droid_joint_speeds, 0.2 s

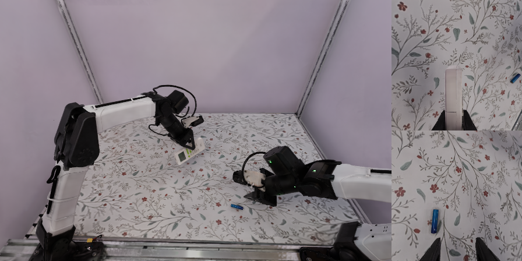R joints 47 68 31 -16 -9 -32, 184 -164 81, 31 54 -78, 95 -21 24, 39. L joints -37 126 110 -55 23 4, 355 39 121, 1 -50 -87, -73 -60 33, 17. Camera -175 -5 653, 76 3 -65, 3 -100 -2

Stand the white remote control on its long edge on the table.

[-0.41, -0.24, -0.66, 0.66, -0.75, 0.19, 0.60, -0.02, 0.07, 0.11, -0.13, -0.09, 0.66, 1.00]
